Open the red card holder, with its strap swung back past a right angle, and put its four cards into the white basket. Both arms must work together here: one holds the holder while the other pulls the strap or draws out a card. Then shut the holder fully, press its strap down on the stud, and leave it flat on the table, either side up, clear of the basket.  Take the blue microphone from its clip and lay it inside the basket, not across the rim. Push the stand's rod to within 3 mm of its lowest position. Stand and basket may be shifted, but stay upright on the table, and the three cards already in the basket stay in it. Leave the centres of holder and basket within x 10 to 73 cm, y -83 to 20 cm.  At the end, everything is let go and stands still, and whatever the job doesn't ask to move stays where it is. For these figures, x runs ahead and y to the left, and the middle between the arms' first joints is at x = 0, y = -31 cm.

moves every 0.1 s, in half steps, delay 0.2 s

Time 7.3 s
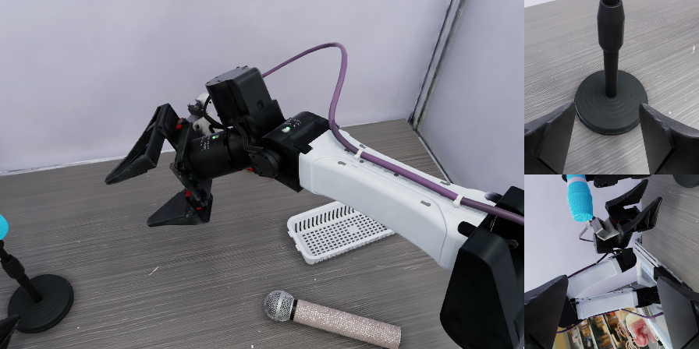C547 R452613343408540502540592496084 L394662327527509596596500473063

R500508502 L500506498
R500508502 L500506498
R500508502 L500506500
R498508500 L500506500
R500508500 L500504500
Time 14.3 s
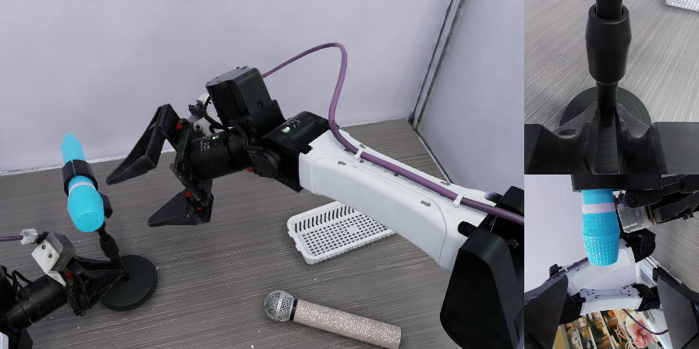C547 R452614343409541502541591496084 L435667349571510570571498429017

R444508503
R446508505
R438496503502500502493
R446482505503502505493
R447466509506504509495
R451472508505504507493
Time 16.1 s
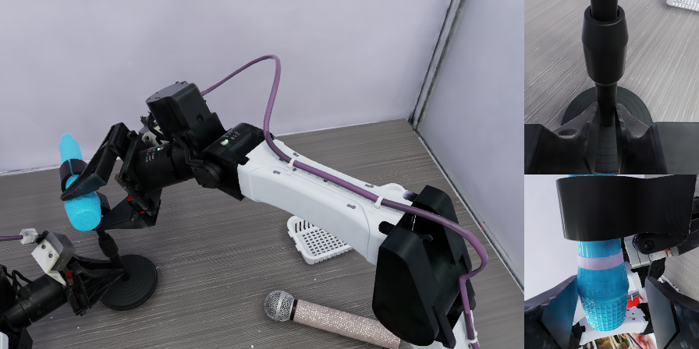C547 R433620344409540501540591496058 L435667349571510570571498429017

R493500505498502498491
R495504503
R495504503
R498504502
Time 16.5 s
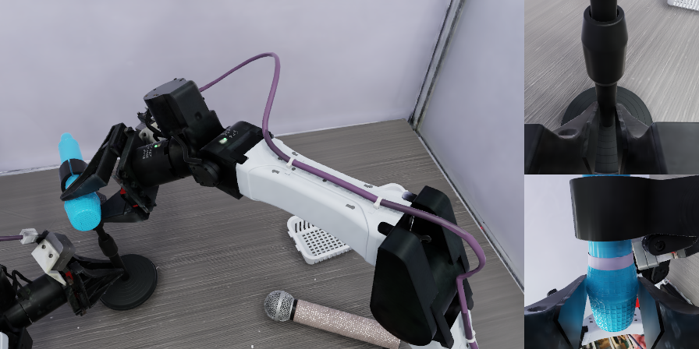C547 R433618344408539501539592497045 L435667349570510570571499429017

R498504500498502498484
R500504498
hold
hold
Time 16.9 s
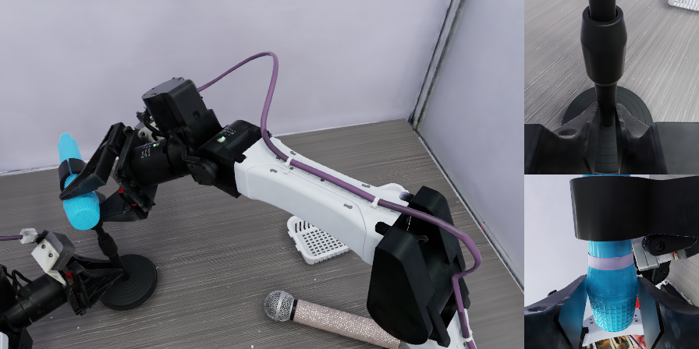C547 R432618344408539501539592497045 L435667349570510571571498430017

hold
R500504498
hold
hold
hold
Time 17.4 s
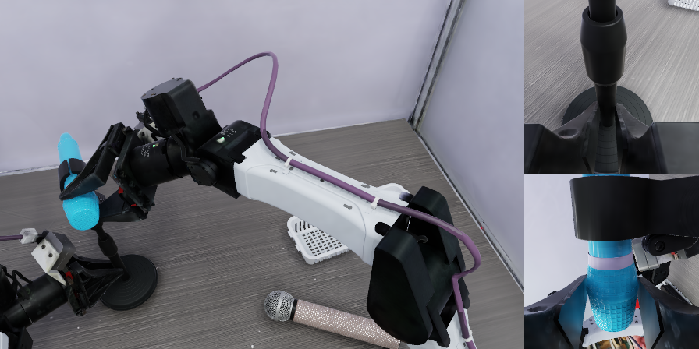C547 R432618344408540501540592497045 L435667349570510571571498430017

hold
hold
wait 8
R504528499497500493490
R509556498494502489490
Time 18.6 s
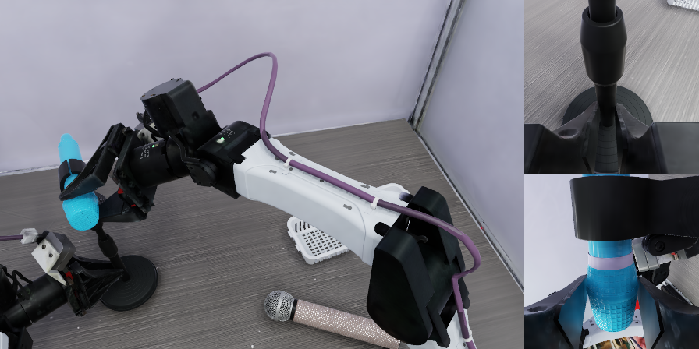C547 R432619344408540502540592496045 L435667349570510570571498430017

R511576498491502484490
R515592495488502479490 L500494502
R515604497486502477490 L500494502
R515618497485502474490 L500494502
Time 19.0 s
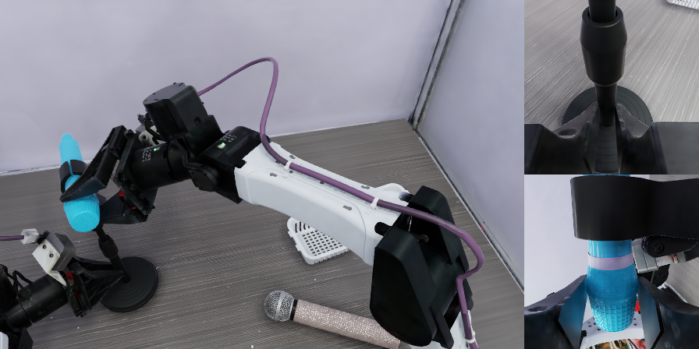C547 R432620345408538503538592497045 L435668349570511570571497429017

R515628497483502472490 L500494502
R517632495484502470490 L500494502
R517622495483502472490 L500494502
R517622495484502470490 L500494502
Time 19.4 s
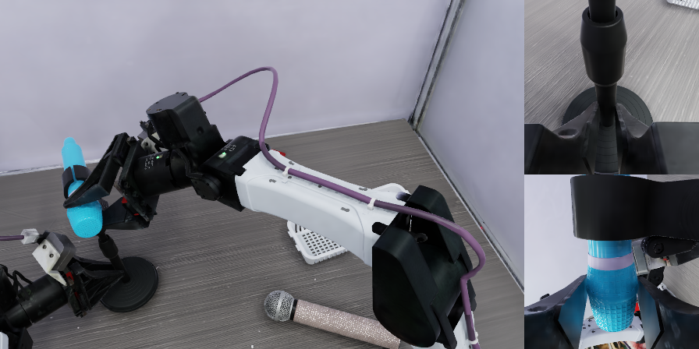C547 R432623344407538503538593498045 L435668349570511570571497429017

R517620495484502470490 L500494502
R517618495482502470490 L500494502
R517620495482502470490 L500494502
R517622495482502470490 L500494502
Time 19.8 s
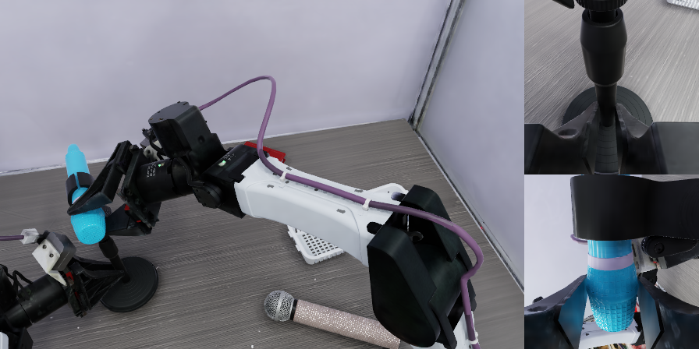C547 R432627344408538503538593497045 L435668349570511570571497429017

R517626495482502470490 L500494502
R519628496482502470490 L500494502
R519626496480502467490 L500494502
R520626494480502467490 L500494502
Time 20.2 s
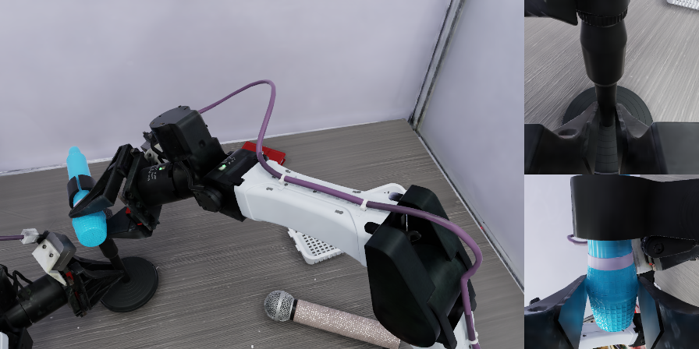C547 R432628345407537503537593498045 L435668349570511570571496430017

R522626494479502465490 L500494500
R522626494479502465490 L500494500
R522626494479502465490 L500494500
R522626494479502465490 L500494500
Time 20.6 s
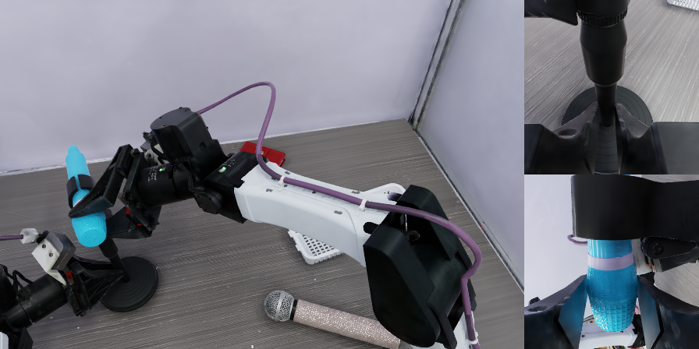C547 R432628345407536504536593499045 L435668349570511570571496430017

R522626494479502465490 L500496500
R522626494479502465490 L500496500
R522626494479502465490 L500494500
R522626494479502465490 L500494500
R522626494479502465490 L500494500
R513582495485500474490 L500496500
R507538497491500486490 L500496500
R510514484492498490490 L500496500
R512492470495498493490 L500494500
R526488444495498493490 L500496500
R537486422495498493490 L500494502
R542482405495498495490 L497494505
R542480394493494496490 L490496510498492500490
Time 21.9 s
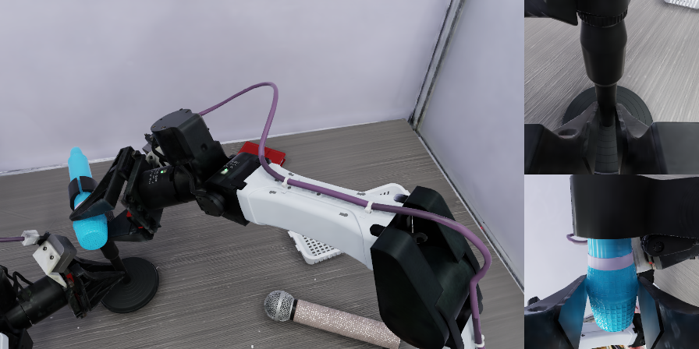C547 R434628342408538506538592498045 L436668348572510568569498428017

R537478393494492499490 L483502511494490499490
R538474398494492501490 L483506511492488498490
R540470398494494501490 L483506511491488496490
R540464398493494503490 L483506511491490496490
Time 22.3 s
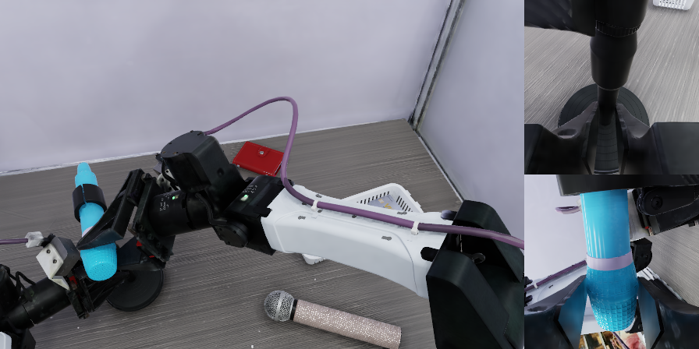C547 R440627329409541506541591498045 L438666347575508566566502425017

R539458400495494505490 L488506508491492496490
R539452402497496505490 L489506506492494498490
R543454419497500504490 L491508504492496498490
R546454438496506501490 L498506502
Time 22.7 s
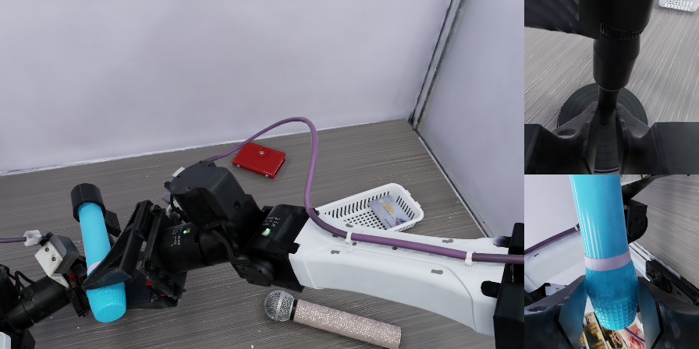C547 R446626314410543504543590497045 L437666349572509569569501427017

R554470505496522491490 L507506497
R563480560498536481490 L516506491498508500490
R574498603496546471490 L517504489500508500490
R585512622496552462490 L517502489500508500490
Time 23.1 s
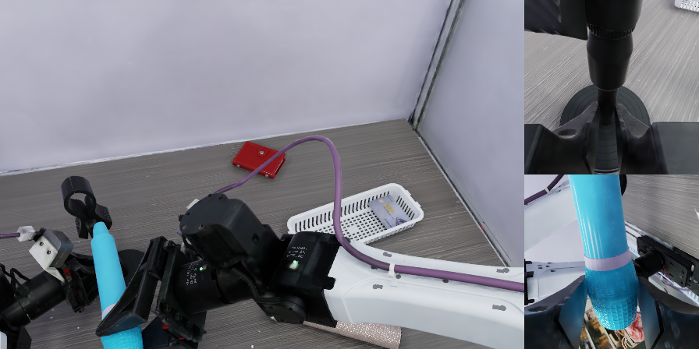C547 R455628303415552503552585492045 L433666350568510573573498432017

R588510625496554460490 L514484491502508500490
R585500620498552463490 L510468492502506500490
R587504620498552461490 L496452509502502500490
R591518621497552456490 L482446529502498500490
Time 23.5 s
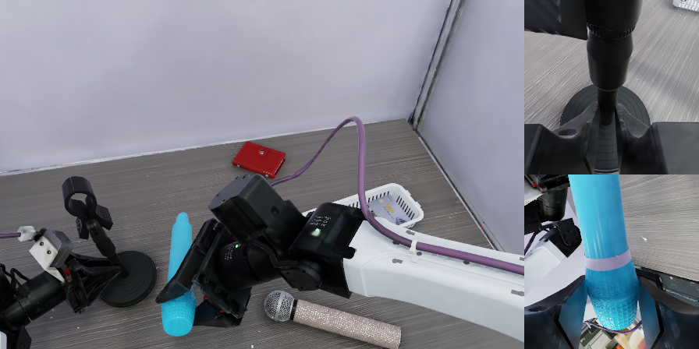C547 R470638318434573518568568472045 L434666350569511572572497431017

R595530620495554454490 L450460565500488500490
R600532619494554452490 L426480591498480500490
R606528618496554452490 L397504603494474499490
R610524619496554452490 L379532610490468498490
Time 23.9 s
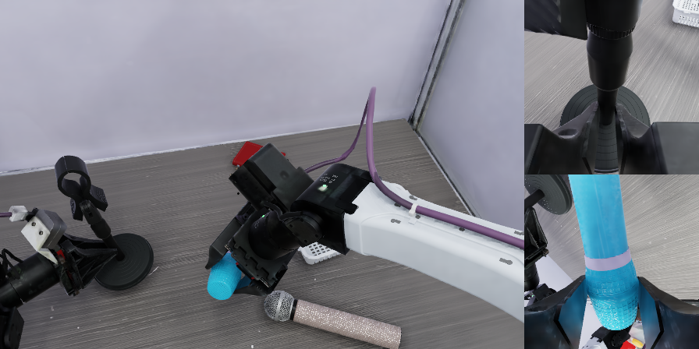C547 R485645334461588528573548451045 L432656355569508572572501431017

R618526619498554451490 L387566591485470495490
R623530618496554450490 L404580570483472494490
R629532615498554449490 L441580539485482495490
R633534616499556447490 L469568520489488496490
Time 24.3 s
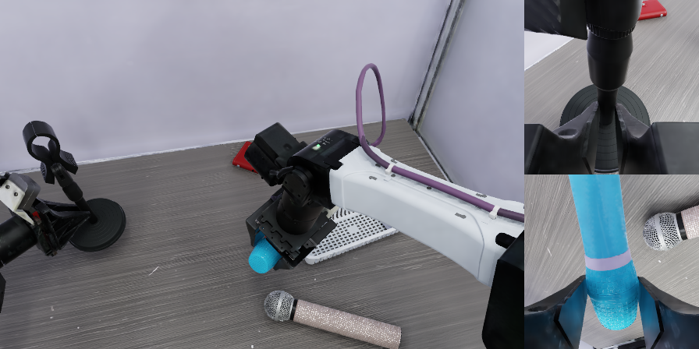C547 R502653349494596527568524431045 L416654371560507580580503440017

R640536613499556445490 L485556511495492497490
R644536612502554443490 L490548510498494500490
R608518580504538460490 L488542510500494500490
R568496547507524475490 L488534510502494500490
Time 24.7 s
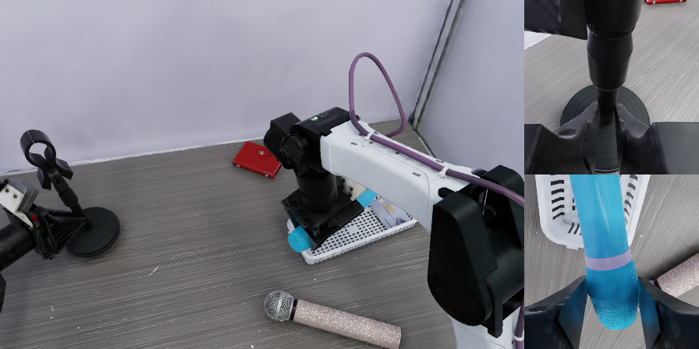C547 R521663365526595519551503414045 L412663373557511581582498443017

R530474525509510488490 L488524510504494501490
R508466522511504494490 L488516510506494501490
R501468525513502499490 L488514510504494501490
R501474523513502499490 L490516510504494501490
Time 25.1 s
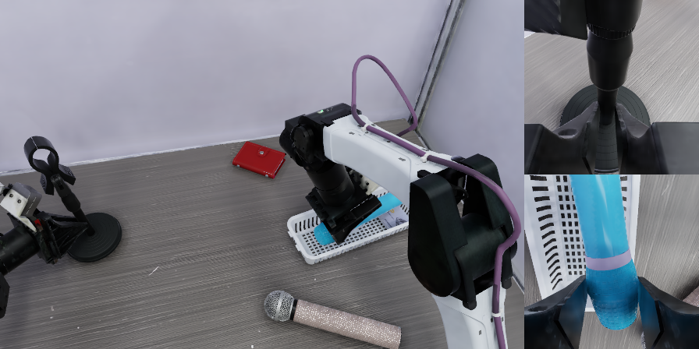C547 R532667370541590512540494409045 L412666373557511581582497443017

R500478520510502500490 L490518510502494500490
R501484515506502499490 L490516508502494500514
R500490508 L491510506502496500509
R502498502 L493510503498496502507
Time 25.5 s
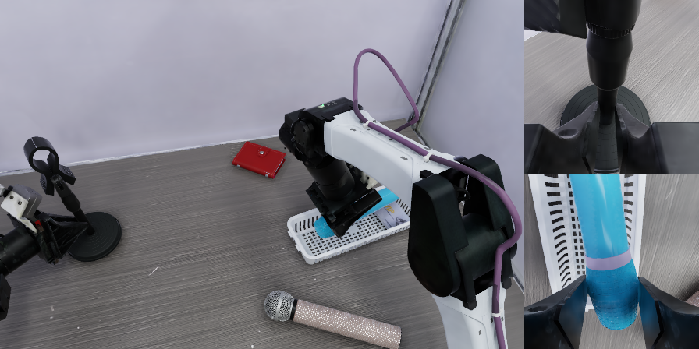C547 R532665372542590515539497408045 L412666374556510582583498444017

R502504498 L498542489483496494500
R502504498 L501556484475496493500
R500504498 L501556484475496493500
R500504500 L501556484475496493500
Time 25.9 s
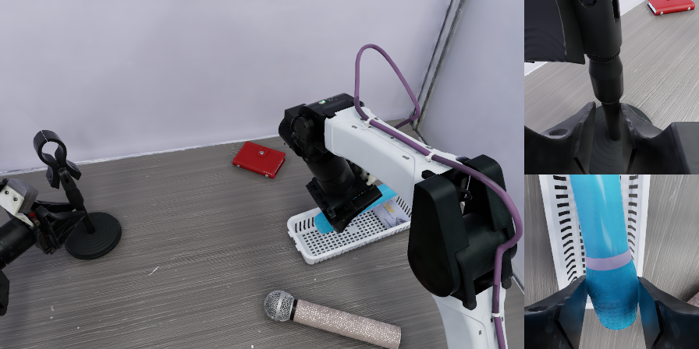C547 R532663373542589517539499408045 L411660377556503582582508443025

R500504500 L501554484477496493522
R500504500 L501548484479498494522
R500504500 L505536487485502495516
R498504500 L506524491491504496500
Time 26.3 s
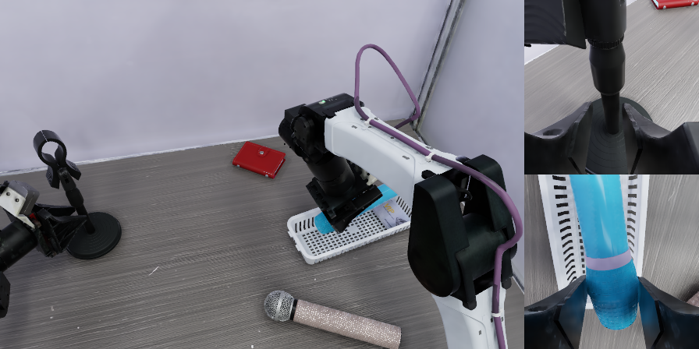C547 R532663373542589516539499408045 L410664376554506584584503445038

R498504500 L505512495495504497500
L503504496
hold
L494488489502502500510
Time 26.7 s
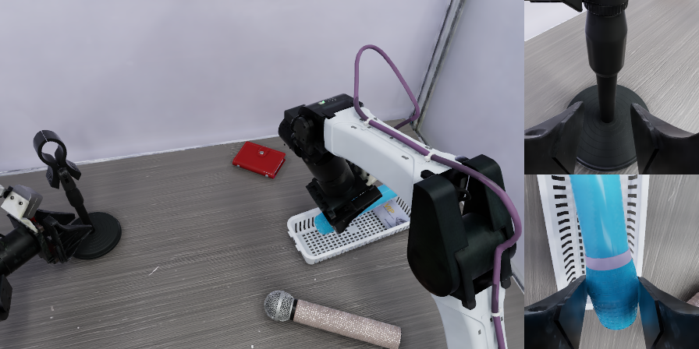C547 R532664373542589516539498408045 L411668375554510583584498446047

L488484477502502500510
L478474459502502500507
L470456447506504501500
L470422449509506504500
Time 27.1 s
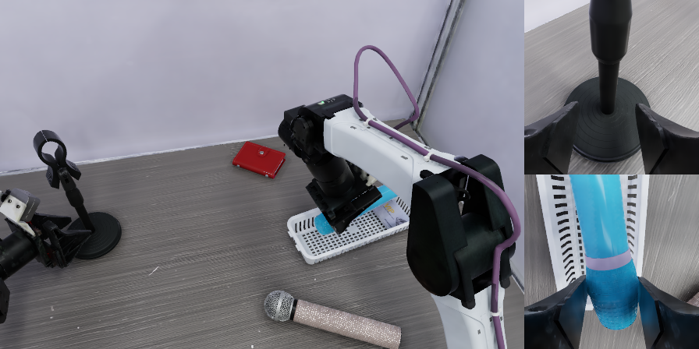C547 R532664373542589516539498408045 L409670373553512584585496447056

L474396456513506505500
L487374467513508505500
L496370471511508504500
L504406478505508503500
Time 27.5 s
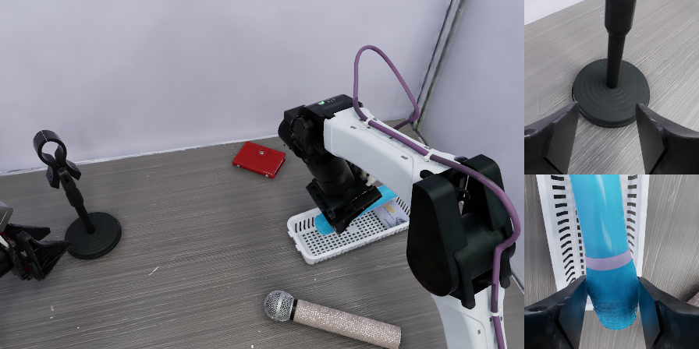C547 R532664373542589516539498408045 L402664365552512585586495448056

L507440485504508501500
L508472493502506500500
L507484497
L506480499
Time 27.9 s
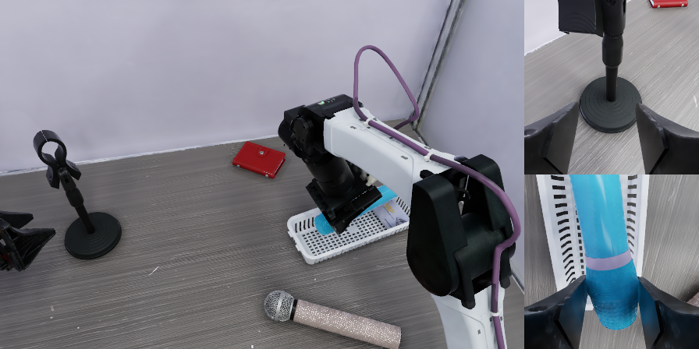C547 R532664373542589516539498408045 L401653362553511584585498447056

L504478499504504501500
L504478501506504501500
L504478501505504503500
L502478502505502503500
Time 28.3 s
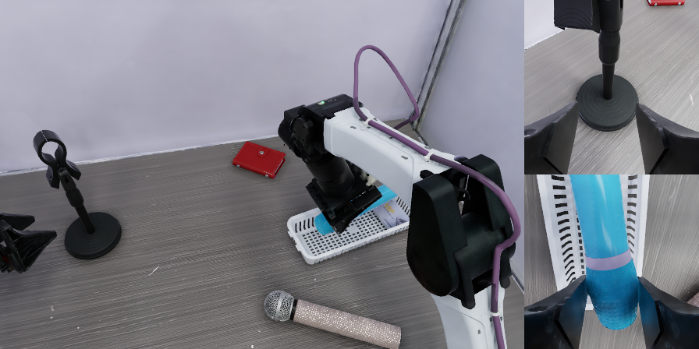C547 R532664373542589516539498408045 L402653362554511583584496446056

L499478504505500503500
L499482504
L497490505
L497496504
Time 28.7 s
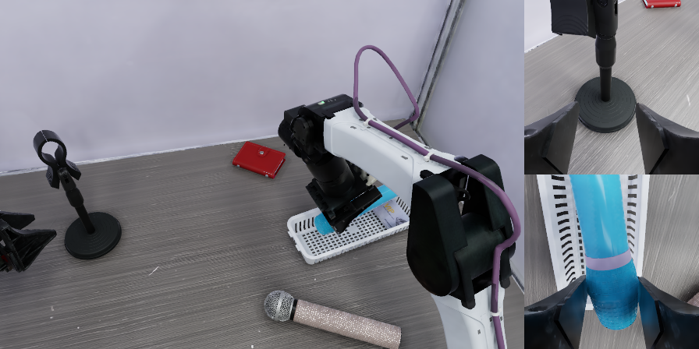C547 R532664373542589516539498408045 L403651361555510583584497445056

L497498504
hold
hold
hold
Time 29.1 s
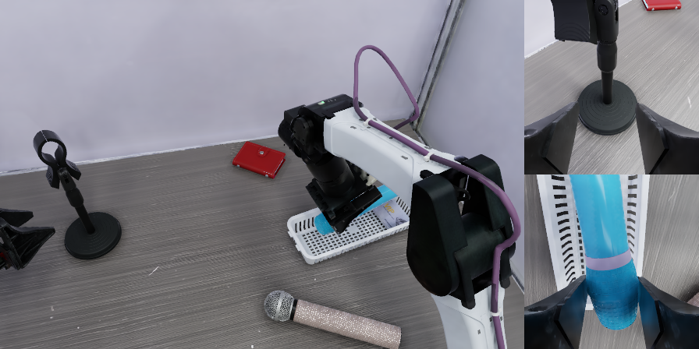C547 R532664373542589516539498408045 L402650362555510583584499445056

R497522504503506496490
R496544507504514493490
R496562511504520489490
R495570513503522486490
R497554514507518487490
R501536516510514490490
R505522513510510490490
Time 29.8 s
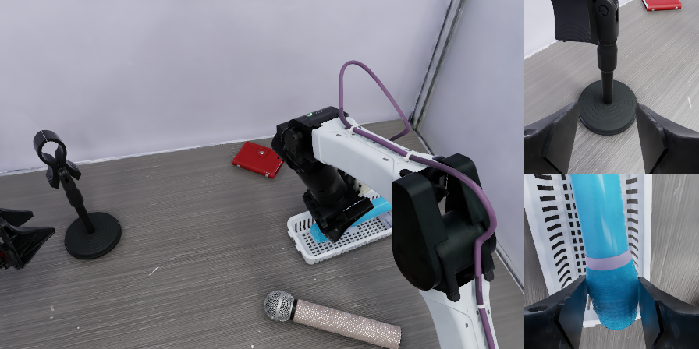C547 R531673373546588511532495405045 L402650362555510583584499445056

R505522513510508490490
R506522509506506491490
R505524507506504491490
R505520507506502493490
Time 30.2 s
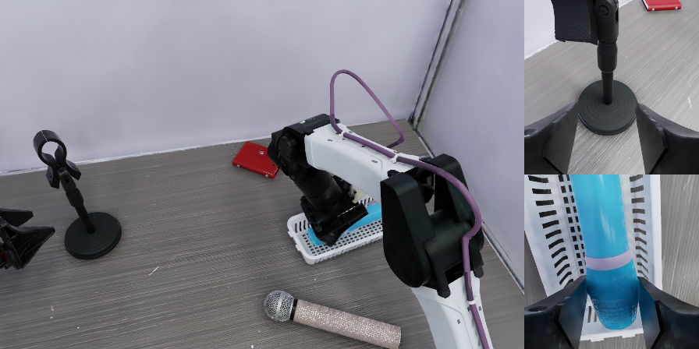C547 R530676374548587510527497404045 L402650362555510583584499445056

R505520505506502493490
R507522504504500493490
R508524500502500492490
R511526496500500490490
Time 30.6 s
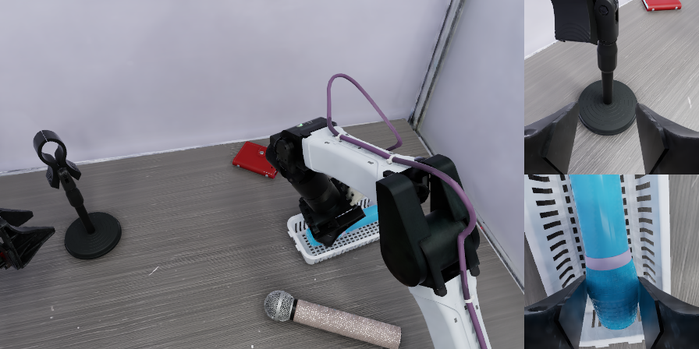C547 R530678376548587511525498403045 L402650362555510583584499445056

R513524495500500490505
R514522493500500490500
R514520493500500490500
R514518491498500489500
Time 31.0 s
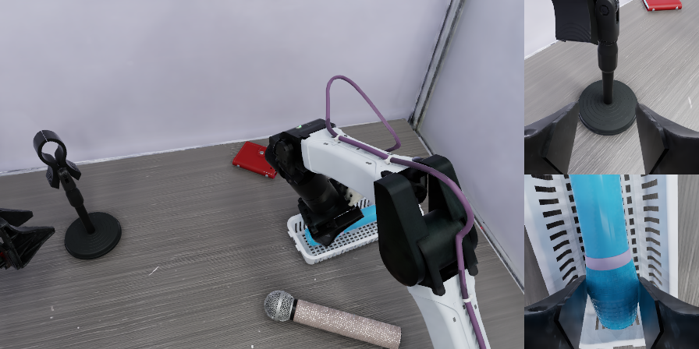C547 R529679376548587512525500403045 L402650362555510583584499445056

R515518489498500489500
R515518489498500489514
R513516488498500491511
R509512494499500494509
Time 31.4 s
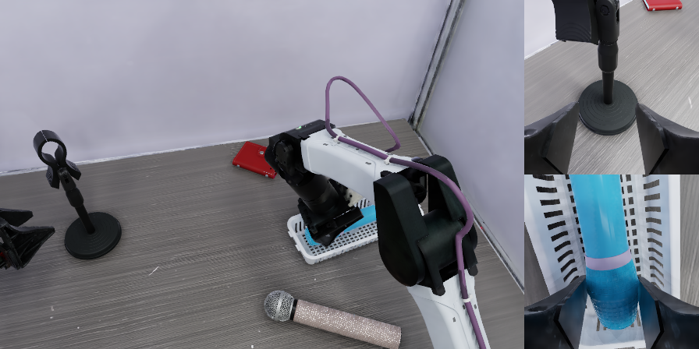C547 R530680376549586512525500403046 L402650362554510583584499445056

R504506499
hold
hold
hold
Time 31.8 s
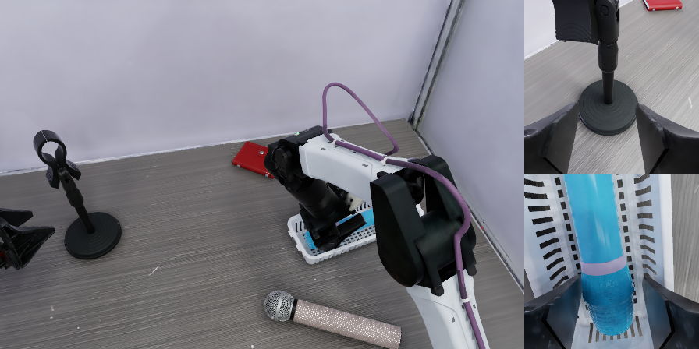C547 R531681375552585512525498403056 L402650362554510583584499445056

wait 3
R504468501
R511436504
R512410511498494502500
R510388520501490504500
R503402535502472511500
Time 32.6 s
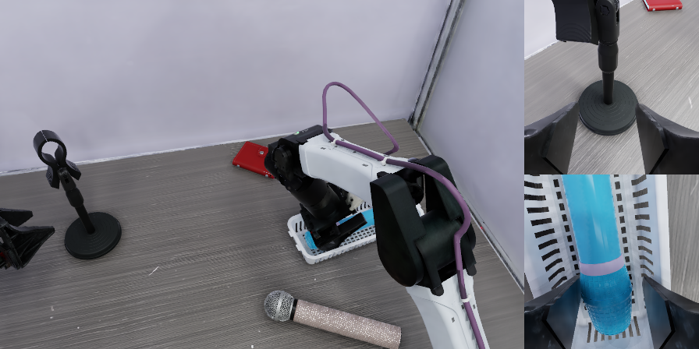C547 R531680375552584512525498403056 L402650362554510583584499445056

R499424545500454512500
R490442557503438517505
R472442574507428524505
R460440584514420530507
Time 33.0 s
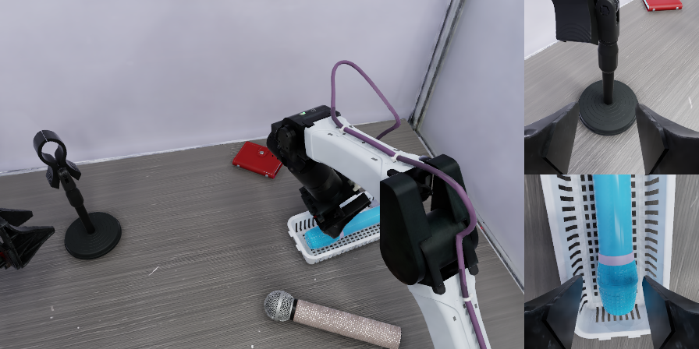C547 R532673379550585515536495407057 L402650362554510583584499445056

R455442587516416530500
R455446587519414528506
R455448587521414527500
R456452585523414525505
